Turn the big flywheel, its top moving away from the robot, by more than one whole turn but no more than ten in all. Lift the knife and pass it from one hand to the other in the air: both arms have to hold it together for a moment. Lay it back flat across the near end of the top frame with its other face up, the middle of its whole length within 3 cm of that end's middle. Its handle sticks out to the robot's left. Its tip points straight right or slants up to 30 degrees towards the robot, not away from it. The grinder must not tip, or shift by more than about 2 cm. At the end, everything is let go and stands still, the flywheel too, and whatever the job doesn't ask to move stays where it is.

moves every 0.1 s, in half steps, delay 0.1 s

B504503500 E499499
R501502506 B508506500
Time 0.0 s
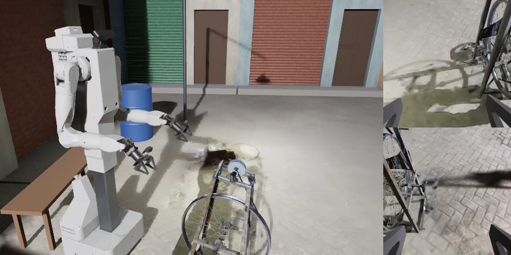C520 R439701622570559461462485409089e302674688 L494703755576561479460519410089e352673808 E500547

R500502504 B511509500
B514512500
B515513500
B516513500
B516513500
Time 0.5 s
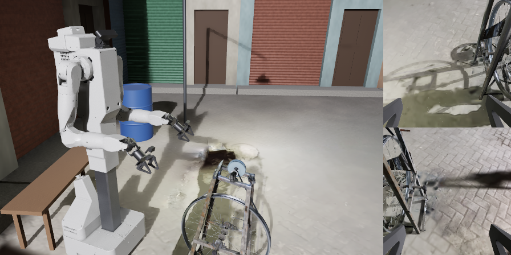C520 R443701624570559461462485409089e306674689 L498703756576561479460519410089e356673809 E500547

B516513500
B516513500
B516513499
B516513500
B515513500
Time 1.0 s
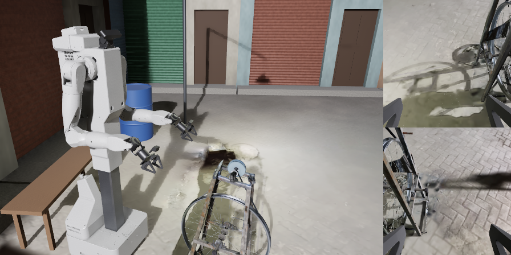C520 R449701625570559461462485409089e312674691 L504703758576561479460519410089e362673811 E500547

B515513500
B515513500
B516513500
B516513500
B516513500
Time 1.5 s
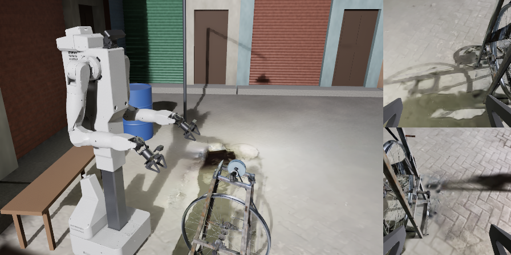C520 R455701627570559461462485409089e318674693 L510703760576561479460519410089e368673813 E500547

B516513500
B516513500
B516512500
B516512500
B515513500
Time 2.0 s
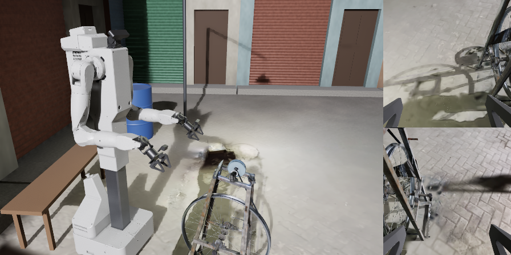C520 R461701629570559461462485409089e324674694 L516703762576561479460519410089e374673815 E500547

B515513500
B515513500
B516513499
B516513500
B516513500
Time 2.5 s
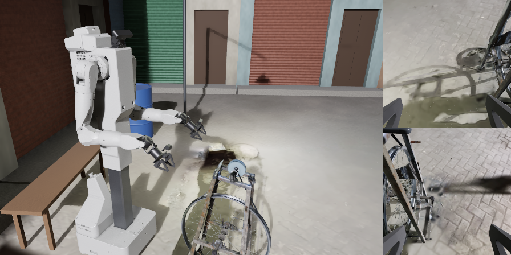C520 R467701630570559461462485409089e330674696 L522703763576561479460519410089e380673816 E500547

B516513500
B516513500
B515513500
B515513499
B515513500
